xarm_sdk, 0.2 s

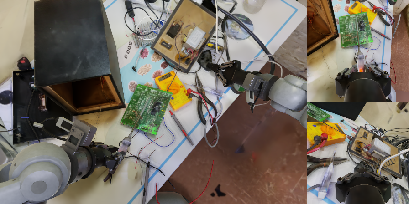R 639 -206 21, 64 54 -55, 76 -30 58, 0. L 337 99 78, 21 -35 -91, -52 -83 20, 26. Camera 252 8 754, 33 -1 -94, -4 -100 0
right.set_servo_cartesian([639.0, -206.0, 21.1, 133.5, -36.7, 100.4])
right.set_gripper_position(0)
left.set_servo_cartesian([336.6, 98.8, 77.9, 167.6, -20.7, -27.4])
left.set_gripper_position(244)

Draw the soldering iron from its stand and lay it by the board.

right.set_servo_cartesian([637.2, -206.8, 18.0, 134.2, -36.5, 100.0])
left.set_servo_cartesian([325.6, 127.8, 73.0, 170.0, -21.0, -29.1])
left.set_gripper_position(0)
